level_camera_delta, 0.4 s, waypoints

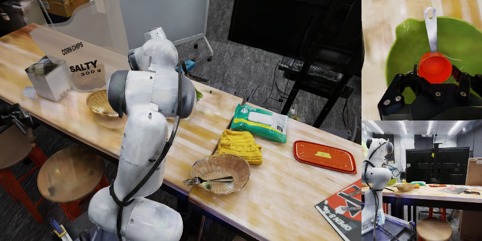R 7 788 882, 33 92 -19, -62 6 -78, 78. Camera 828, 1 72 69, 100 -2 0

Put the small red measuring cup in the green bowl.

R491463505499500501509
